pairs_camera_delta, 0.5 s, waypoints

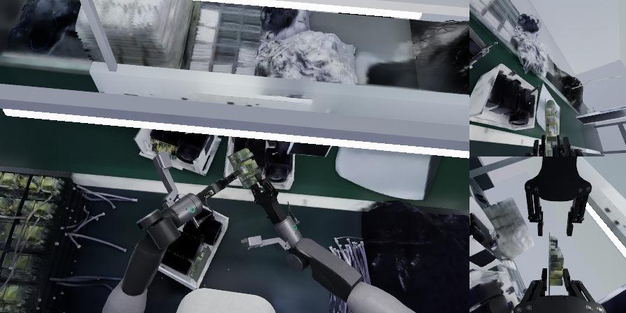R 61 64 1122, -50 -87 5, 51 -34 -79, 25. L -10 57 1081, 66 -42 62, 52 -34 -79, 40. Camera 1291, 2 -44 -90

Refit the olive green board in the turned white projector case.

R: position x=+0 y=+0 z=+0 grip=-25 | L: position x=+30 y=-17 z=+26 rotation rx=+0.4 ry=+0.0 rz=-0.6 grip=+1
